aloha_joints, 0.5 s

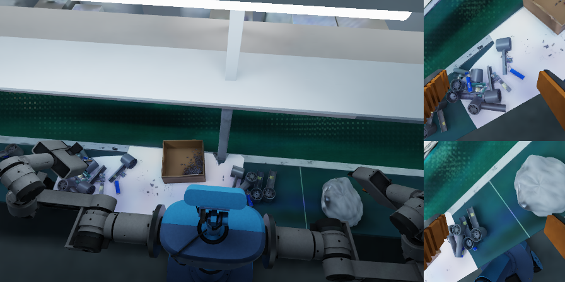R joints 80 5 -116 -59 -128 -96, 213 -492 398, 54 3 -84, -54 -75 -38, 68. L joints -85 4 -115 -123 131 -6, 221 494 405, 57 -5 -82, -51 -80 -30, 68. Camera -178 -2 1203, 54 4 -84, 9 -100 1
[-1.490, 0.074, -2.001, -2.155, 2.280, -0.113, 1.00, 1.401, 0.080, -2.023, -1.030, -2.236, -1.684, 1.00]

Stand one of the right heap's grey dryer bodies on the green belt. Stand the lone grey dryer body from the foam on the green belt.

[-1.261, 0.181, -2.094, -2.053, 2.181, -0.504, 1.00, 1.247, 0.376, -2.093, -0.957, -2.152, -1.242, 1.00]
